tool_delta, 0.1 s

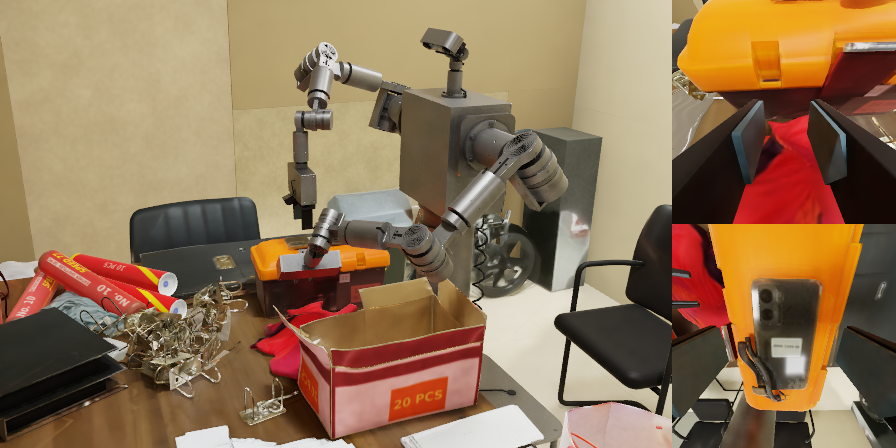R -93 676 1890, 1 100 -2, -29 2 96, 82. L -88 780 1735, -18 62 77, 97 0 22, 33. Camera 934, 0 34 94, 100 0 0

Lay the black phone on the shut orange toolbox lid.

R498496477500501499500 L500500500500500500501
